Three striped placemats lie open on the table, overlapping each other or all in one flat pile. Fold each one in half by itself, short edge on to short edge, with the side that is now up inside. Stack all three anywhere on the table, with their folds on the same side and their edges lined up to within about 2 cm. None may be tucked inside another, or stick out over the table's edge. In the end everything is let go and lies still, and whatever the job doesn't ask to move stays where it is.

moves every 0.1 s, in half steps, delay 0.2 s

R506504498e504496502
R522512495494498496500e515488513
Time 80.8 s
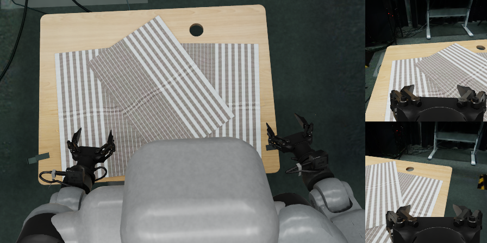C579 R576830317473559576594500533090e617729189 L439832311506559581600499493090e427756169

R547524491488496491500e530474528
R570526494485494489500e543460545
R590532495481494485500e555450561
R602530506479492481500e561442582
R603526520479490481500e564438602
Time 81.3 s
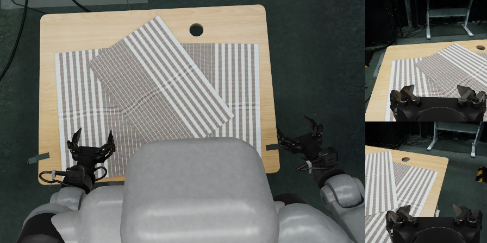C579 R586835316475566570594499535090e622724196 L439832311506559581600499493090e427756169

R598518540479488483500e561438622
R583514561479486483500e554442639
R559508586481486485500e543452655
R522508605482486491500e528464668
R481510619484484497500e512478677
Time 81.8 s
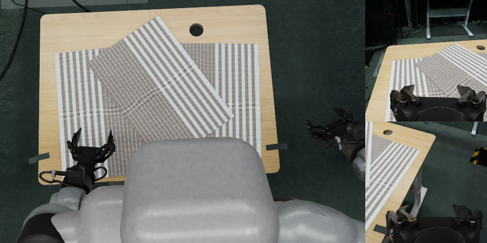C579 R609840324481581555591493541090e635711222 L439832311506559581600499493090e427756169

R437516625484482501500e493494680
R391524624486484507500e475514679
R349530613485486513500e460530672
R316536597485486517500e445544659
R289536580485486523500e434556642
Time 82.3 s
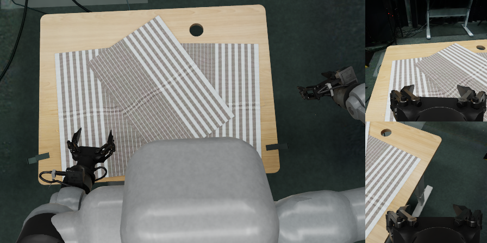C579 R602843349477588542587499549090e637707259 L439832311506559581600499493090e427756169

R275536553484488527500e427562624
R278532533484490527500e424566604
R287528512483492525500e425564586
R308518501485494523500e430560566
R336512492487496521500e439550549
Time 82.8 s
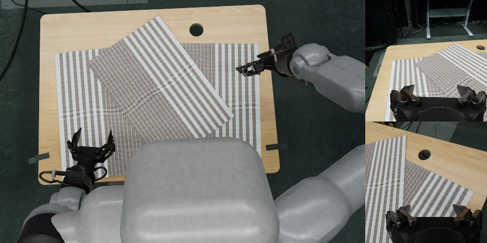C579 R550851367455585526580525554090e621721293 L439832311506559581600499493090e427756169

R378508491489496517500e454538533
R426504492493498510500e471524520
R470502498e488510507
R492500500
hold
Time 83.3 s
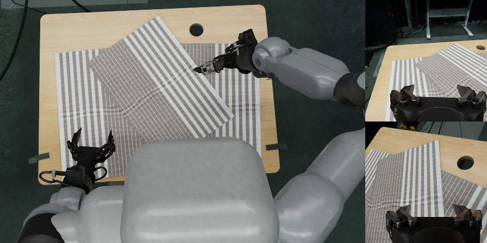C579 R520853366443580518574541553090e609730302 L439832311506559581600499493090e427756169

hold
hold
R498506502500500500470 L512502503493490490470
R496514502500500500470 L526502508487482479470
R494520502500500500478 L537494518490478473478e519528519
R494520502500500500495 L535496520489478475494e509530523
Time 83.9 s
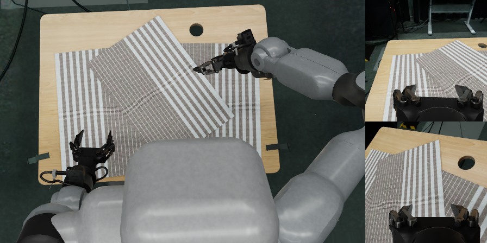C579 R519854366443580517574541553082e609731303 L439833310505562579600497496082e429757169

R494520500 L537502518487478477500
R494520500 L537502520487476475500
R494520500 L537508520487476475500e538536530
R494520500 L531512522489474477500e526534534
R494520500 L535524522487476479500
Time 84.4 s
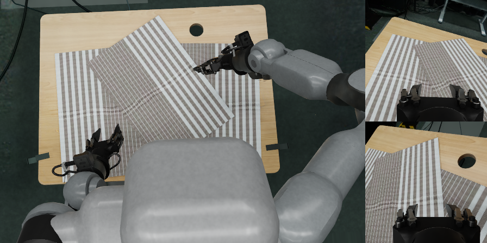C579 R518859367443580518574541553060e606734304 L449835313504571570594474522060e441766175

R494522500 L537540518485476477500
R496520500 L533554524487476479500e537536546
R496520498 L525566525487476483500e501538550
R498514498 L521554517489484489500
R498514498 L515556517494492494500
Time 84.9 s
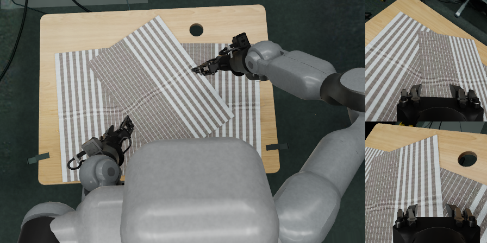C579 R517863367443580518574541553060e603736305 L456841318503577564581461543060e451773184

R498514500 L509566521496496496500e464524534
R498514500 L505572516e446524537
R498510498 L501548510496500500500
R498508498 L506542504
R498508498 L502540506e453510521
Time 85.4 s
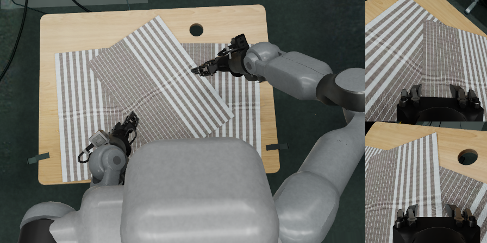C579 R516866368443580518574541553060e601738306 L458856324502580560575459552060e445780194

R498508498 L500540504e439508522
R500506498 L500534502
R500506498 L504528500
R500506500 L502524500e457502518
R500504498 L500520500e447502521
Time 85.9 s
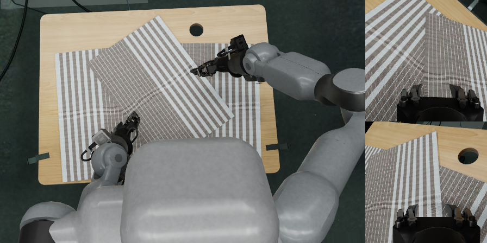C579 R516867368443580518574541553060e600739306 L459864326502580560574458553060e437782198

R500504498 L500518500
R500504498 L504518500
R500504498 L500518502e471502516
L500514500e463500518
L498510498
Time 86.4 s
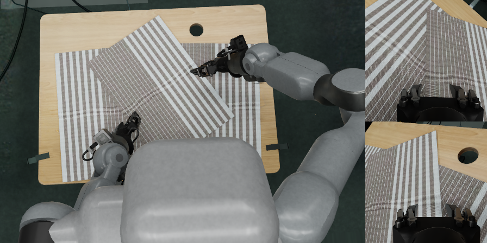C579 R516868368443580518574541553060e600740306 L459867327503580560574459553060e431782201

L502508496
L500506498
L500506498
L500504498
L500504498
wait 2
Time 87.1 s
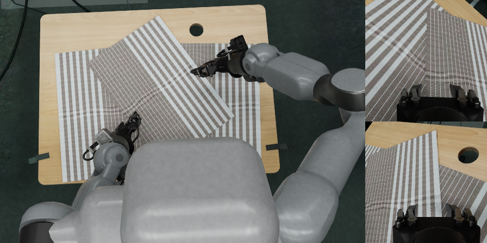C579 R516868367443580518574541553060e600740306 L459869327503580559574459553060e426783203

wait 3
R500506500 L500506500
R500512500 L500512500
R500514500 L500512500
R498514500 L500512500e477498511
R498514500 L500512500e473498514
R500510498 L498512500
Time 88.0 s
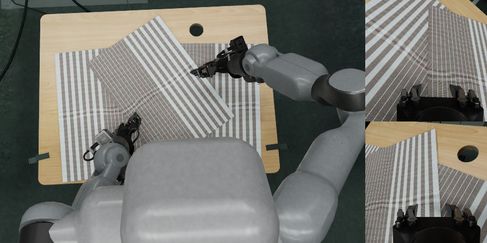C579 R516870368443580518574541553060e599741306 L459871327502581559574459553060e426783204

R500506498 L502506498
hold
hold
hold
R500502500
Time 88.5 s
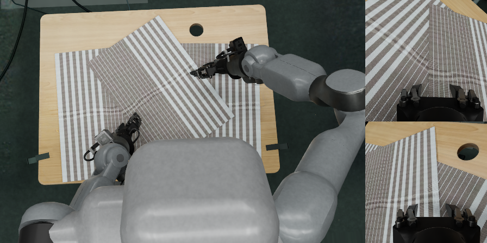C579 R516872367443580518574541553060e598742306 L459872327502580559574459553060e423783206

R500504500 L500502498
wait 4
R500502500 L500502498
R500504500
hold
hold
hold
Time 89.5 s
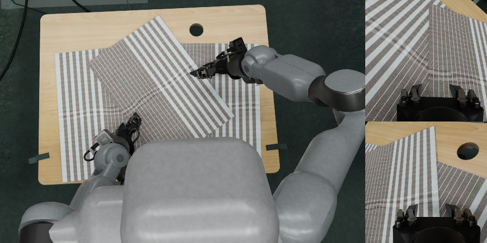C579 R516872368443580518574541553060e597742306 L459872327502580560574459553060e423783206

hold
R500498498 L502500500
R498496498 L504498502
R494496496 L508498504
R492498496 L512498507
R490498495 L514500509e489502517
R488500493 L514500509e485502519
R488498493 L512500509
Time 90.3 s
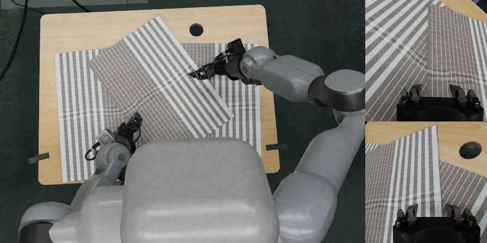C579 R515872367443580518574541553060e597742306 L460872328502580559574459553060e423783207

R488498491 L512500509
R488498491 L510500507
R490498493 L510500507
R492498498 L508500504e491500510
R494498498 L506500502e490500507
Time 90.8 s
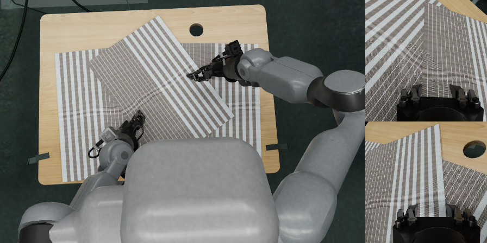C579 R513872365443581518574540553060e597743306 L462872329502580559574459553060e422784209

R494498498 L506500502
R494498498 L506500502
R494498498 L506498502
R494498498 L506498500
R494498498 L506500500
R494498498 L506500502
R496498498 L506498502
R496498498 L506498500
R496498498 L506500500
R496498498 L506500502
R496496498 L506496502
R496494498 L506492500
R493492486 L498492492
R487492475500502502500 L493490486500504498500
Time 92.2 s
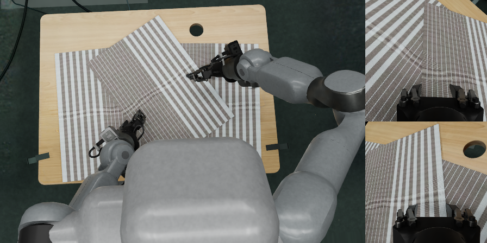C579 R513872365444581518575540553061e598743306 L462873329502580559574459553060e420783210

R482494467500506502500 L483490483502508498500e465484486
R478498463498508502500 L475492485502508498500
R472500458498508502500 L467492486500510500500
R468500460500508500500 L465492488500510500500
R476500469 L474492494502506500500
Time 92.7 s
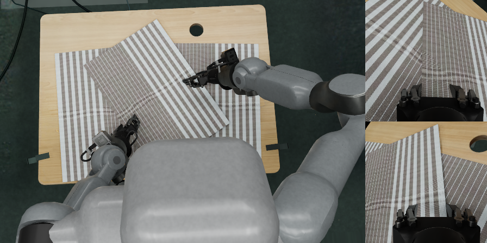C579 R509871359444580521577541549061e600743304 L457872325505581559577459549060e414780208

R479498477498506502500 L480492497502504498500
R481498481500506502500 L484492497502506498500
R479498479500504502500 L480492497
R485500481500504500500 L486492499500504498500
R489500489 L494492502
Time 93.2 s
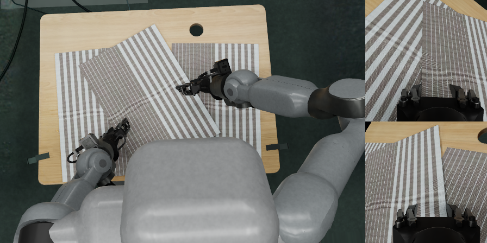C579 R504871354445580524580541545061e601745302 L450872323508580559580460544060e407777206

R489500489498502502500 L492492502500504500500
R488498491 L494492502
R487498489500502500500 L492492502502504498500
R488498491502504500500 L492492504
R490500493 L496492506
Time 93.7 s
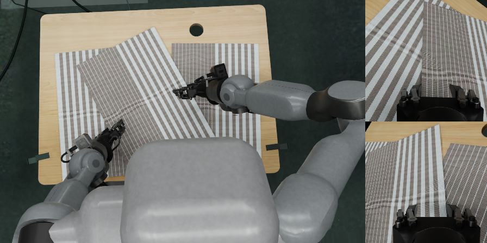C579 R501871351446580525581541543061e600746302 L446873322510581558581460542060e404775206

R496500498 L502492506
L506492506
L508492506
L508492506
L508492506
L506492506
L506492504
L506494504
L506494504
R488500491498502500500 L492494502500504500500
R479500481496506500500 L478494499500508500500
R464500468494508500500 L458496498502512500500
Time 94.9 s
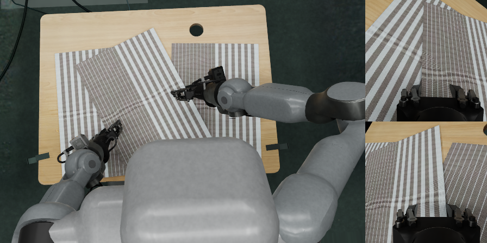C579 R500871350447580526582541541061e600747301 L445872321511581558582459541060e402773206

R458500461494508498500 L452498495502512500500
R448498457494508500500 L444504491498512502500
R445498455494508502500 L441508489498514502500
R445498455492510502500 L440506490500514502500
R443498453492510502500 L438508490498512502500
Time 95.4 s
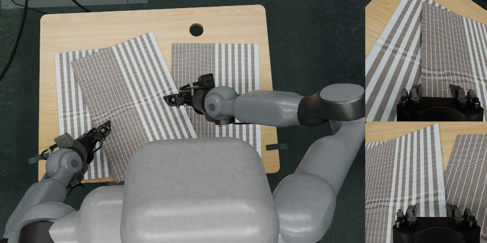C579 R493871344451583528586540532061e597750302 L435871321518580557585458531060e393767207

R442498457492508500500 L440508490498512502500
R440498456492508500500 L440506494498514502500
R442496461494508502500 L442504495498514502500
R442496461494508504500 L442504499500512502500
R446496463494508502500 L448506497500510500500
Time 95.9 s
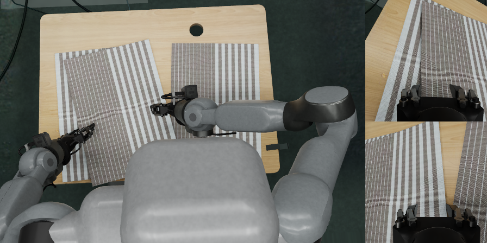C579 R484872336455585528589539522061e591755302 L424871319524580555588459522060e384760210

R448496465494508502500 L452506495500510500500
R463494476 L468506494498506502500
R471496480498502502500 L476506495498504502500
R473496484498504502500 L480504495498506500500
R469498482 L476506495498506500500
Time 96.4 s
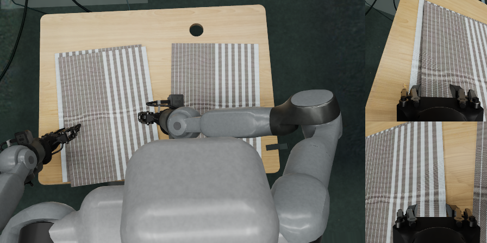C579 R474872329457586527590540514061e584760301 L412871320529580553590459514060e378755214

R473500484498502502500 L480510495500506500500
R490500493 L484510493
R500498498 L484508493
R504498502 L486506495
R510500503 L484506495e489488509
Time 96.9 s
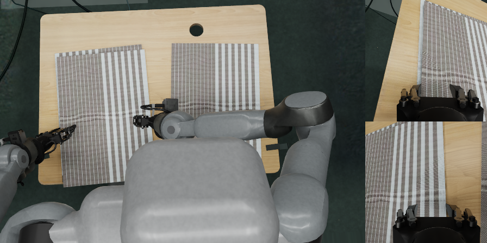C579 R470872326458587527591541511061e581762301 L408871319532580551590458509061e376754216

R516500505 L478506495e487486509
R522502507 L474506494
R523504509 L472506494
R521504509 L474506496
R518504509 L478506497498498506500
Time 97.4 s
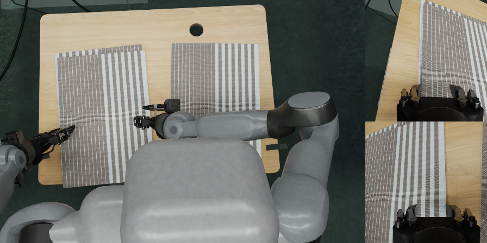C579 R470871325456586526590542511061e583762301 L407871319533579551590457508060e375752217

R516506509 L480506497
R516506509 L484504497
R516506509 L490502497
R516506509 L490502497
R512506509 L492502500
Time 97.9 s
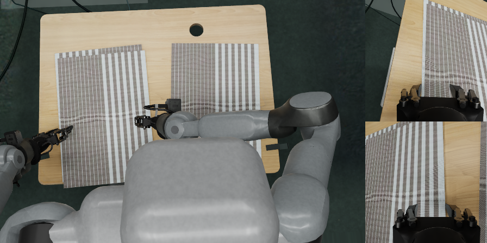C579 R471871325456586526590542511061e583761301 L406872319532580551590458509060e375752217

R508504504 L496502500
R504502502
hold
hold
hold
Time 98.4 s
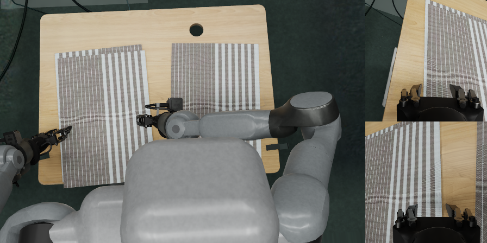C579 R473872326457586527590541511061e584761301 L405872318531580551591459510060e375752217

R500506500 L498506500
R498512500 L496510500
R494514498 L498514500
R492508496 L500510500
R494504496 L502506496
R498504494 L502506492
R500504494 L502506492
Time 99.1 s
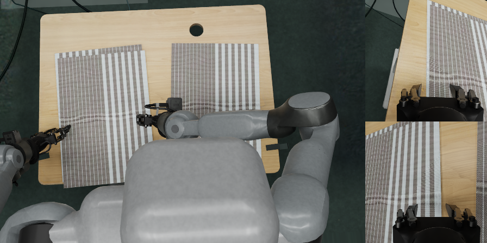C579 R472873327457586527590541511061e583762300 L403873319531580552591459509060e375753217

R500504494 L502506492
R500504494 L502506492
R500504494 L502506492
R500504494 L502506492
R500504494 L502506492
R498500494 L504502492
R496496494 L506496492
R494496494 L510498493
R490498495 L516498497
R486498497 L522498499
R484500497 L526500500
R484500497 L528500500
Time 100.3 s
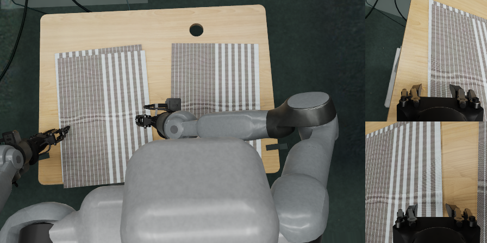C579 R472873326458586527591541511061e582762301 L403873319530581551591460510060e375752217

R484498497 L528500500
R488498497 L528500498
R488498497 L526498496
R490498499 L522498495
R494498500 L520498497
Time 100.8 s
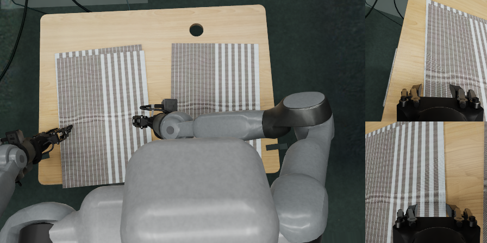C579 R469873326458586527591541511061e580763301 L405873319529581551591460510060e376753217

R496498500 L516498497
R496498500 L516498497
R496498500 L516498497
R496498500 L516498497
L514500499
R496498498 L512500499
R496498498 L512500499
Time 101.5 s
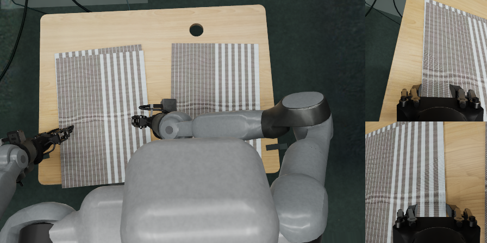C579 R468873326458587527591541511061e579763301 L406873319530581551591460510060e375753217

R496498498 L512500499
R489496489498504502500 L502496496500504498500
R483494481498506502500 L492494494500508498500
R468494466500508502500 L476496493500510498500
R455494455500510502500 L464500492500510498500
R445494447498510502500 L454502493500512500500
R443494445498510504500 L454502493500514500500
R456494461500504504500 L468500498500508500500
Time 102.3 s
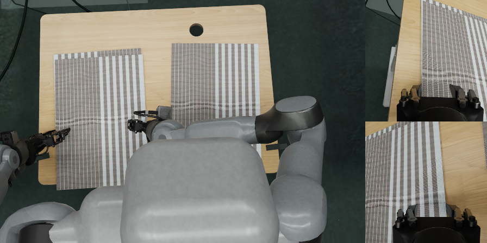C579 R466873323461587531592540503061e576766299 L403872317535580549591459504060e373751218

R462494468500504504500 L474500498500506500500
R454494461498504504500 L468502496500506502500
R449494455498502506500 L462502496500506504500
R445492449498500508500 L464502498
R441492442496496508500 L468502500500504502500
